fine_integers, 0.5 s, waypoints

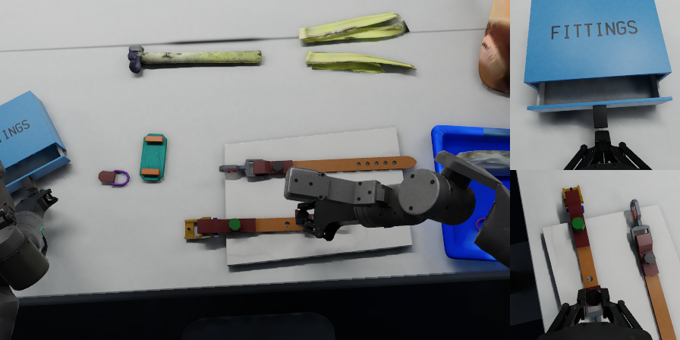R 410 -88 118, 12 55 -83, 98 -19 1, 19. L 495 418 27, 57 29 -77, 45 -89 0, 0. Camera 279 3 850, 28 -2 -96, -6 -100 0
40970,-8779,11796,-20801,-17119,-6485,1905,49490,41800,2749,-27315,-6544,-9939,0

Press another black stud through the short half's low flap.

40828,-6710,8397,-20689,-16961,-6620,700,50732,42441,4124,-27301,-6550,-9958,0
